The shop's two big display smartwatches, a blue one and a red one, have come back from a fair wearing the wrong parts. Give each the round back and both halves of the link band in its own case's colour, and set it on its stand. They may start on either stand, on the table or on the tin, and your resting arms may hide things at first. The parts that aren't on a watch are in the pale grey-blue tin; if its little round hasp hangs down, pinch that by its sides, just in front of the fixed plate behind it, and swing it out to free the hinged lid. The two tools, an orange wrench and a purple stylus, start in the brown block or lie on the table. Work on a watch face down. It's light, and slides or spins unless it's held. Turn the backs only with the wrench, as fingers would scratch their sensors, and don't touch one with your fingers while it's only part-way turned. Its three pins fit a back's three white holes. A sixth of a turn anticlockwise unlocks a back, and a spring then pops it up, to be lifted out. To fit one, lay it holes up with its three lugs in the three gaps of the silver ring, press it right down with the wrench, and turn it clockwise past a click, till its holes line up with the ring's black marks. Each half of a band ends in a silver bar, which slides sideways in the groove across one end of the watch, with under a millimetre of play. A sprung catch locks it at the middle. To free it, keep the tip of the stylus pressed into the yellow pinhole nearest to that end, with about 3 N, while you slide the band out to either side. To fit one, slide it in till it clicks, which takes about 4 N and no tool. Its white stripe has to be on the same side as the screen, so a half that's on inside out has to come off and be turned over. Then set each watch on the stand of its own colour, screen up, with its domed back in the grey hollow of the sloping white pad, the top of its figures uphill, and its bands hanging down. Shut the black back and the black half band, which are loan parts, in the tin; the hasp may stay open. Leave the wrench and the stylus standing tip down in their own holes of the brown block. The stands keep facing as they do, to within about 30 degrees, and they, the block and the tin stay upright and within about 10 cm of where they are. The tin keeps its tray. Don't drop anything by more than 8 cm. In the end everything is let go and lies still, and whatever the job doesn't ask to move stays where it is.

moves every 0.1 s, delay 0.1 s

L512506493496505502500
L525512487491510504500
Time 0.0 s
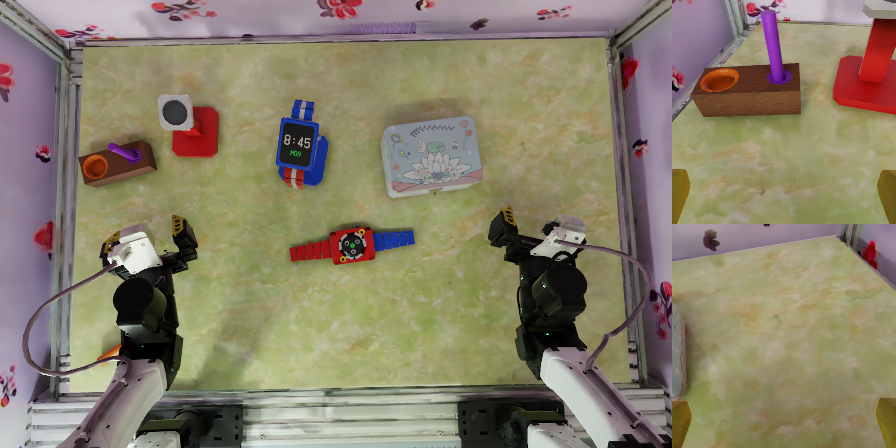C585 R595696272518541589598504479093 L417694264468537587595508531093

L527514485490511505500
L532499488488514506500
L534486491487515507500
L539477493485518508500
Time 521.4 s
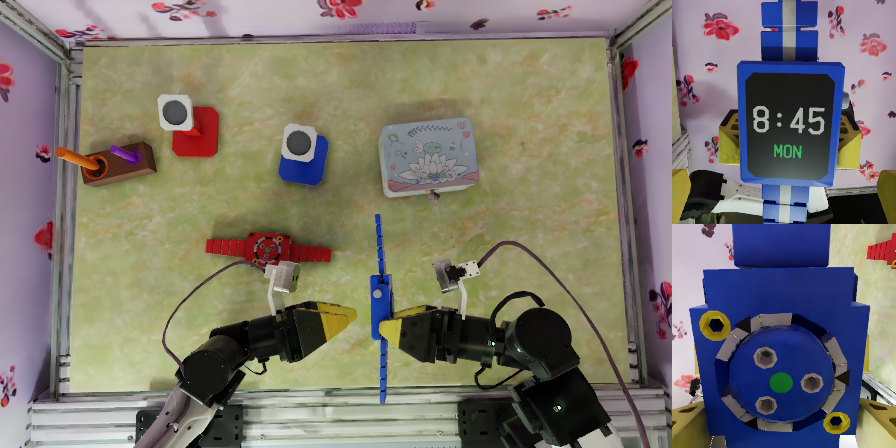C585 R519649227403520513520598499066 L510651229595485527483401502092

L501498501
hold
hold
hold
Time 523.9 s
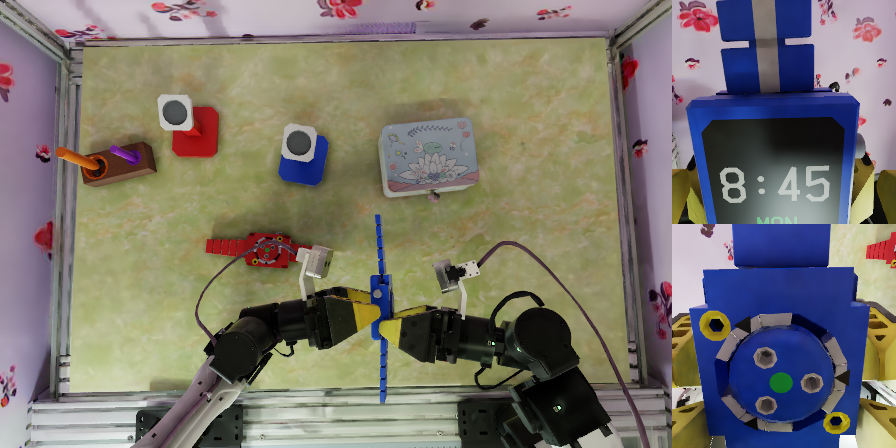C585 R519649227403521512521598499066 L521648233596479520479402498092

L500503500
L500503500
L500503500
L500502500
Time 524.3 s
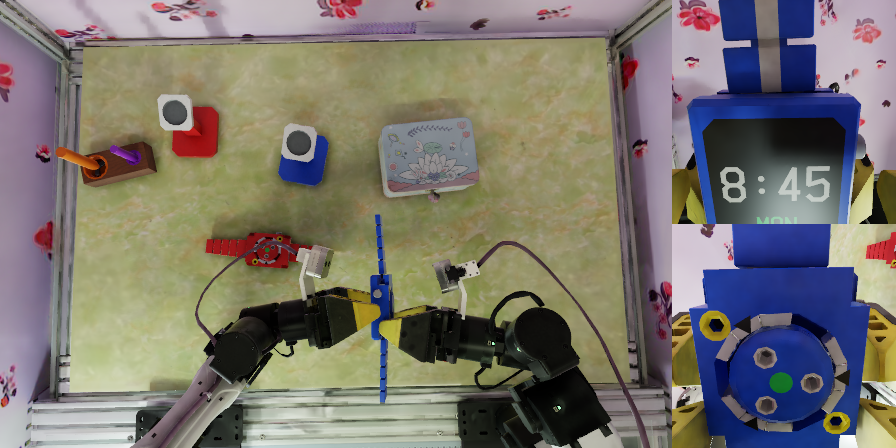C585 R519649227403521512521598499066 L521648233596479520478402499092

L500502500
L500502500
L500502499
L500502499
L500502499
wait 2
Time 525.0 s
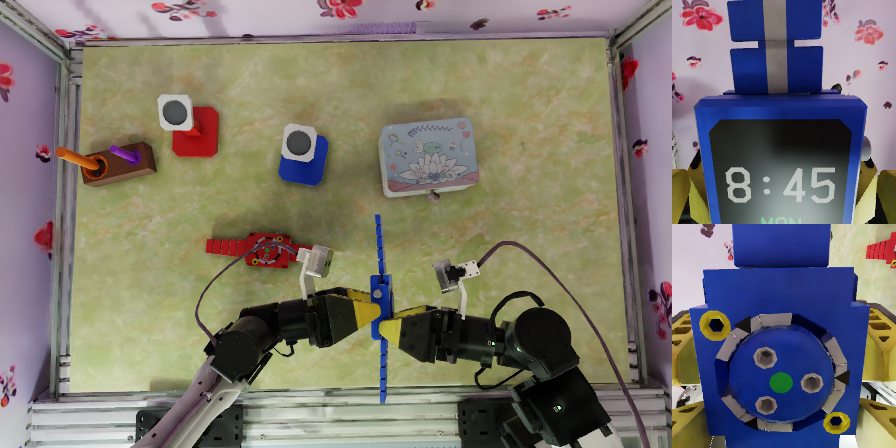C585 R519649227403521512521598499066 L521649233596479520479402500092

hold
hold
hold
L500499499500500499460
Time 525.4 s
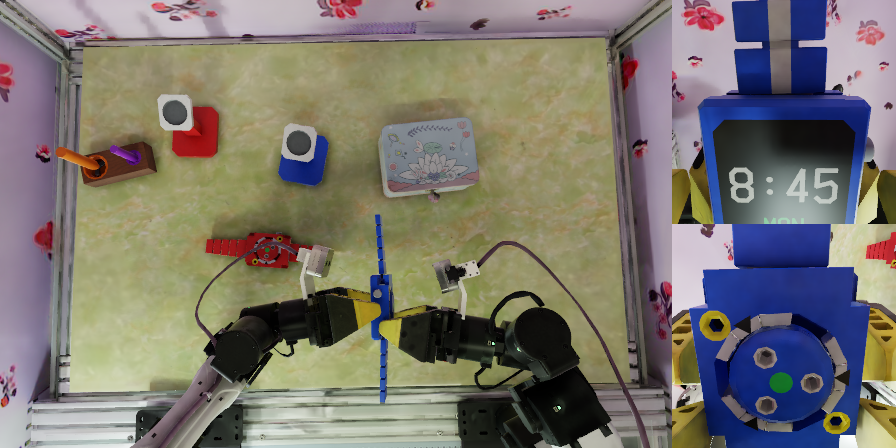C585 R519649227403521512521598499066 L521649233596480520479402500092

L500499499500500499460
L500499499500500499478
L499499500501500499487
L499499500501500499487
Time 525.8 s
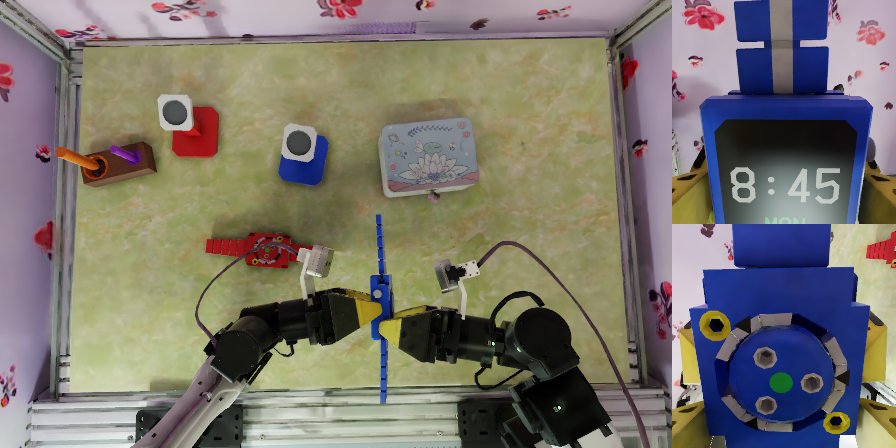C585 R519649227403521512521598499066 L521649233596480520479402501066

L499499500501500499487
hold
hold
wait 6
L500498499
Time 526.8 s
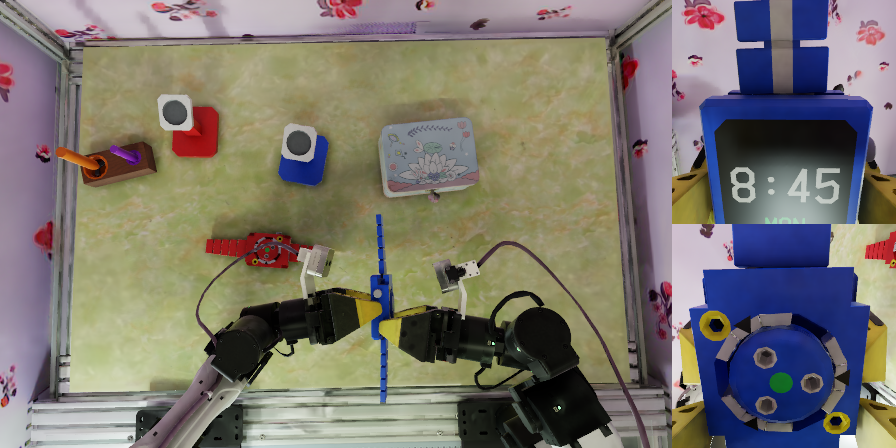C585 R519649227403521513521598499066 L521649233596480520479402501066

L500498499
L499498499
L499498500
hold
L500498499
L500498499
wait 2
R500500500500500501528
R500500500500500501528
R500501500499500500520
R501503499 L500503501
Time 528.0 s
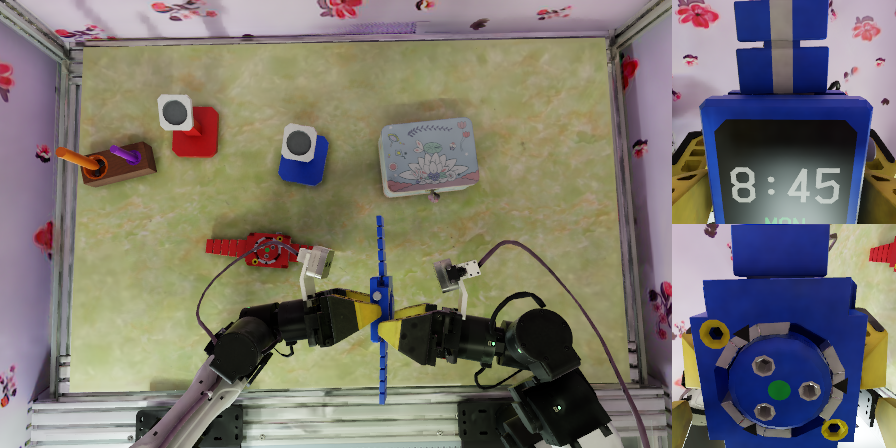C585 R519648227403519513520598501092 L521648233596478519478403499066

R501504499 L501504501498499502490
R501504499 L501504501498499502490
R501504499 L501505502498499502490
R501504499 L500504502498499502490
R501504499 L500504502
R501504499 L500503502
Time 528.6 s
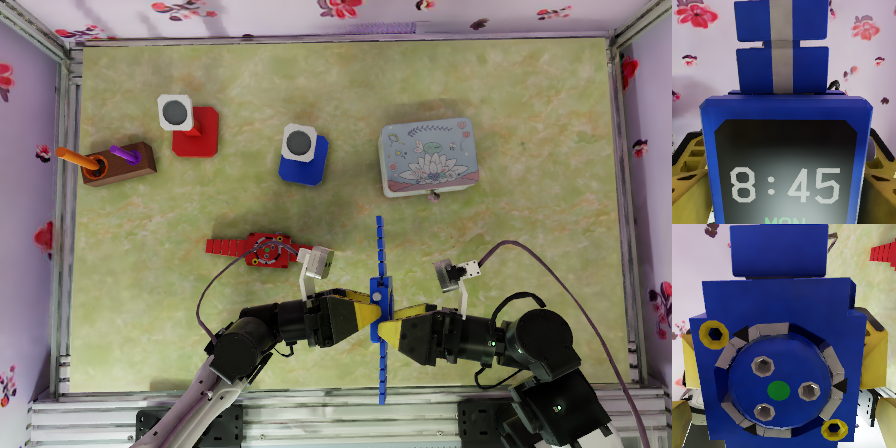C585 R519648227403520513520598500093 L521648233596478519478402499066

R509501500500503500500 L500502501
R516499500503506501500
R516499500503505501500 L499498501
R517502498503506501500 L499496501
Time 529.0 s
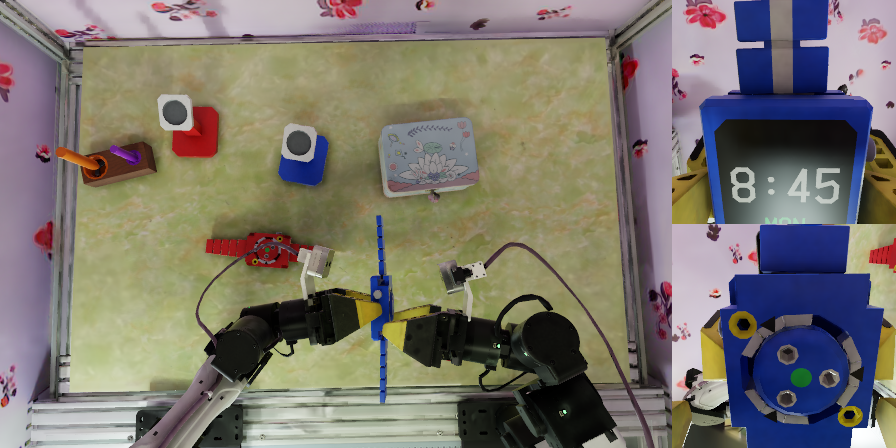C585 R521647227403519515519598501093 L521650233596480519480402501066

R515508499501505501500 L499496500
R515508498502505501500 L500497500
R511508499501504500500 L500496500
R509507499501503500500 L499496501
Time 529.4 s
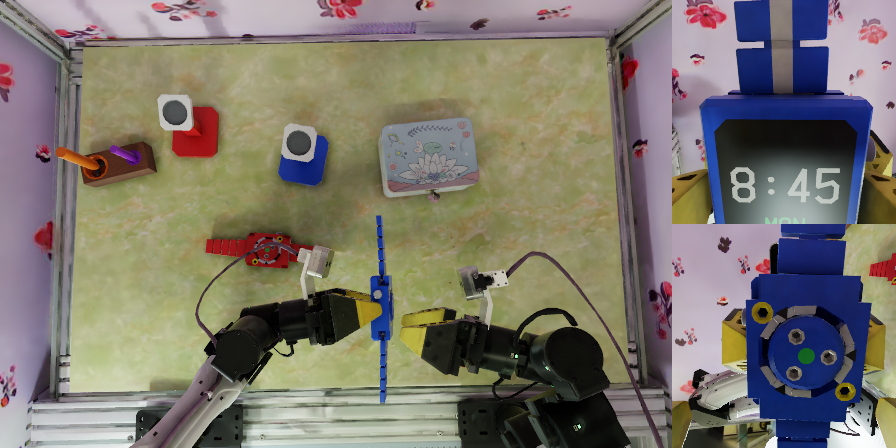C585 R525645226404517521517598503093 L521650233596480519480402501066

R509508499501503500500 L499497500
R511509499501504500500 L500497500
R511510499501504500500
R511509499501504500500
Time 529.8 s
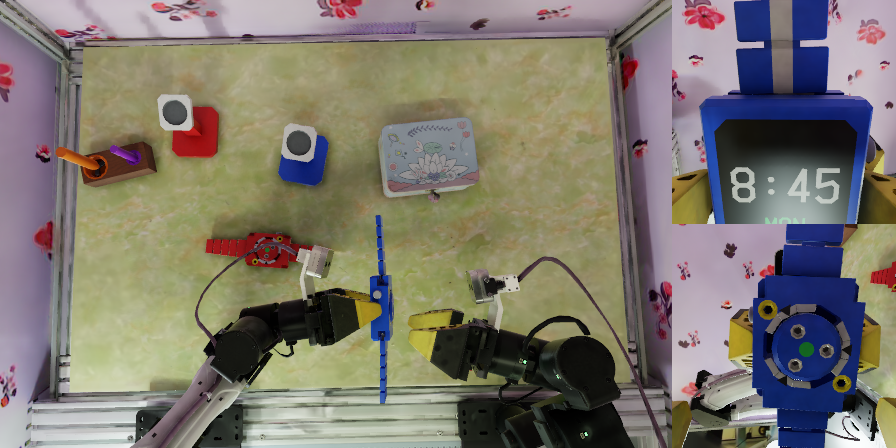C585 R528644226404515524517599505093 L521649233596480520479402500066

R508510500500503500500
R505511500
R503512500
R502512501
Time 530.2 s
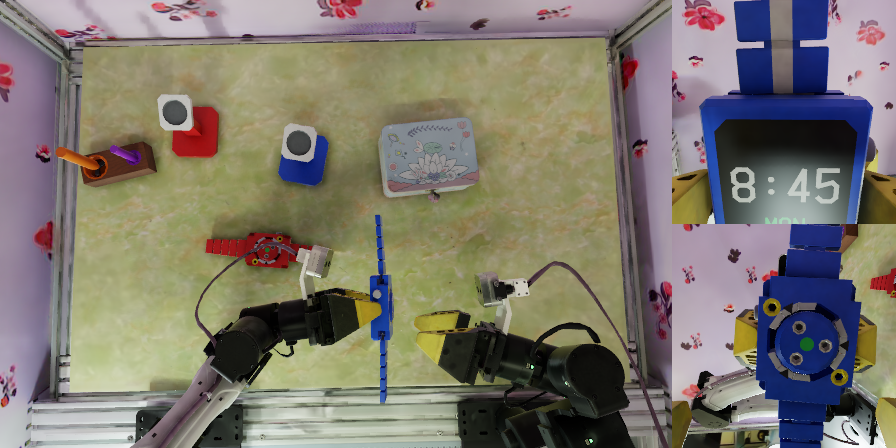C585 R530644226404514526516599506093 L521649233596480520479402500066

R502511501
R502510501
R502507501
R502502501
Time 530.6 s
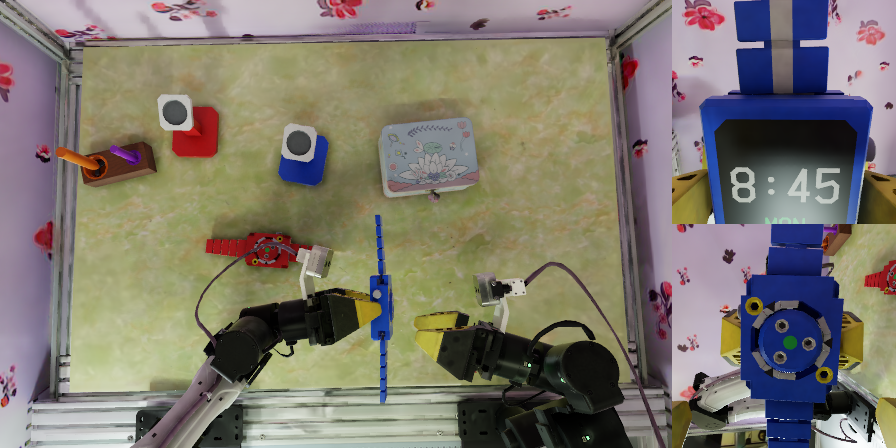C585 R530647226405515526517599504093 L521649233596480520479402500066

hold
R500498501
R500498500
hold
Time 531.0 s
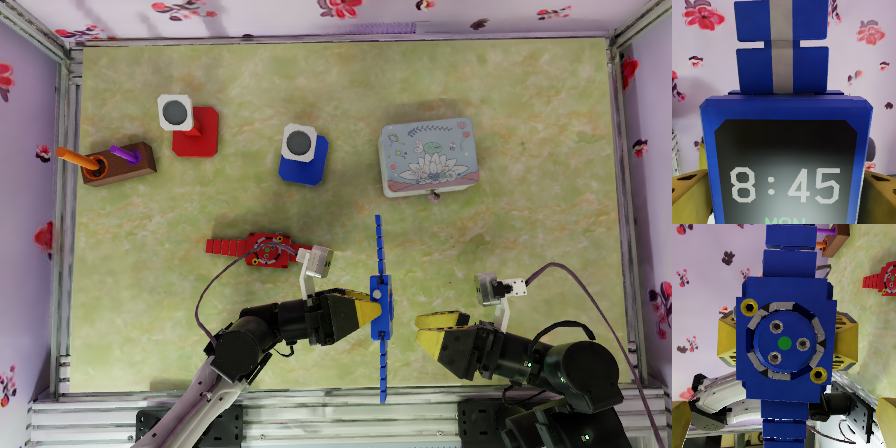C585 R530647226405515527517599504093 L521649233596480520479402500066

hold
hold
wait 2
R512501492 L492504500501500502490
R524501483 L484510500501499504490
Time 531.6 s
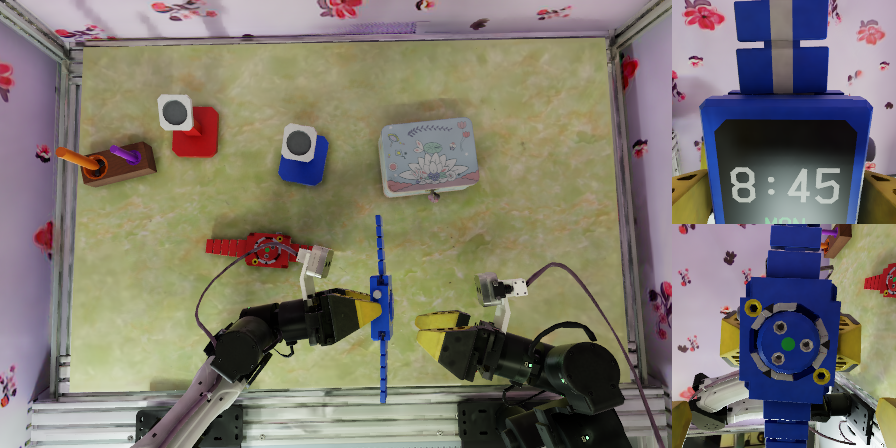C585 R531647226405514527516599505093 L521649233596480520479402500066

R534502475 L476515499501499506490
R522505476498497498500 L480518498500500506490
R516514479498492495500 L488531506500501513490
R514519481499488493500 L495542513501501519490
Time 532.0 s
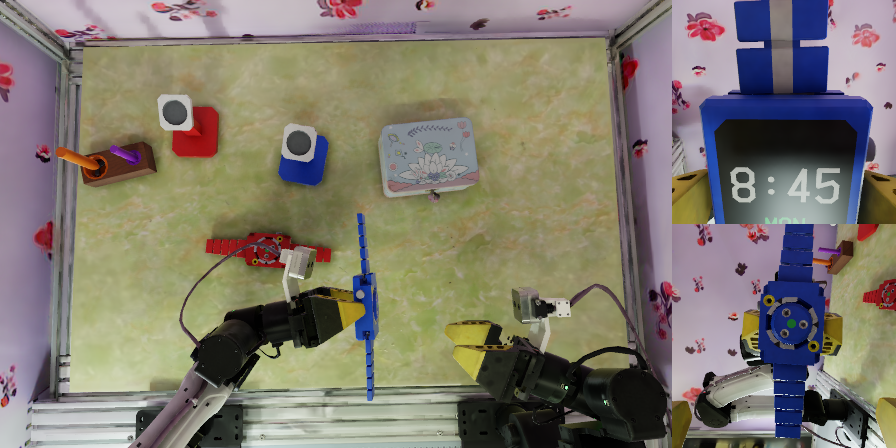C585 R541644222406512532516598511093 L515649234595480523481402495066

R512515487499490494500 L497540512499501518490
R506512493505487492500 L496532514500501520490
R499513494509483490500 L496522515502502522490
R498514497512481487500 L493516517504501525490
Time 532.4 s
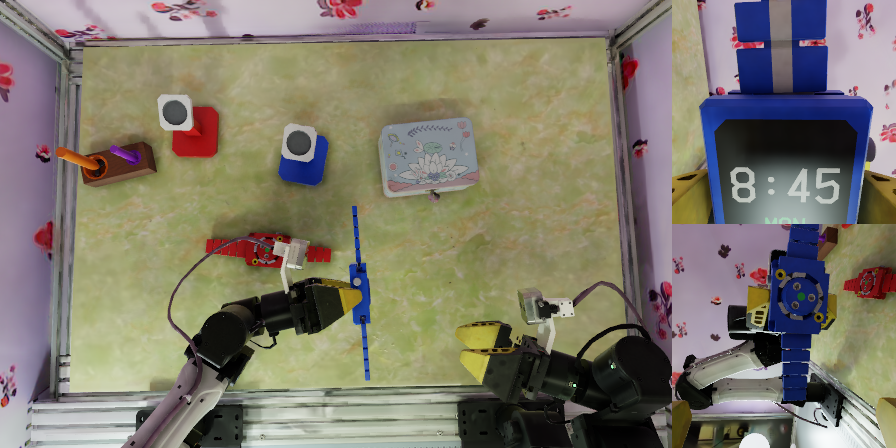C585 R545649221405519526523596515093 L514659238597497526498400495066

R497515495514480486500 L491516517505501526490
R497515492516480486500 L491523515502501528490
R498515491517481485500 L491529516500501529490
R498516492516481485500 L490530517499500530490
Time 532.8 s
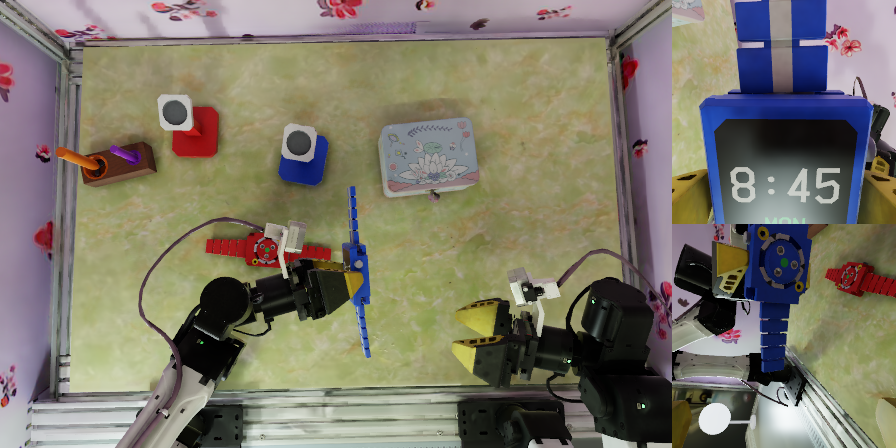C585 R545654224405529514532589533093 L512658245595516528520403486066

R498517494515481484500 L488529519500499530490
R498518495514481484500 L489530519499498530490
R499518495513481484500 L490535519498498530490
R499518495513482483500 L489538519497498531490
